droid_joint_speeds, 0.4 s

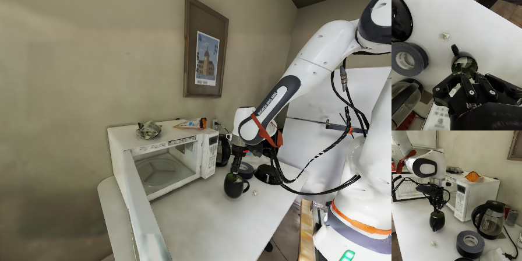R joints -2 -3 -10 -156 -1 154 -23, 396 -76 136, 1 1 -100, -19 98 1, 23. Camera 190 552 546, 58 -76 -29, -79 -62 5

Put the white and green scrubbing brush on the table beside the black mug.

[-0.01, 0.22, 0.03, 0.01, 0.10, 0.20, -0.07, 0.73]
